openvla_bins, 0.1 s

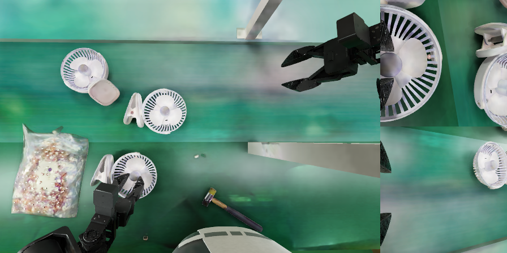R 267 -146 608, -57 9 81, 3 -99 13, 51. L -185 167 706, 13 -44 89, 98 22 -4, 34. Camera 782, 3 -7 -100

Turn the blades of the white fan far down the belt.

128 128 128 128 128 128 144 128 128 128 128 129 133 54
